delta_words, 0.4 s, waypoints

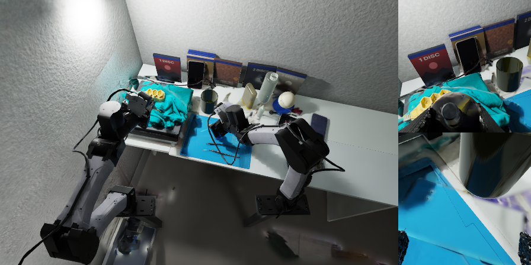R 86 895 536, -44 64 63, 78 -7 62, 93. L -178 656 469, 43 28 86, 84 22 -50, 31. Camera 946, 0 88 47, 100 0 0

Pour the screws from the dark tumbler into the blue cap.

R up 33 away 30 tipaway 10 cw 5 tipleft 11 open 1 L left 1 up 1 tipaway 0 close 3
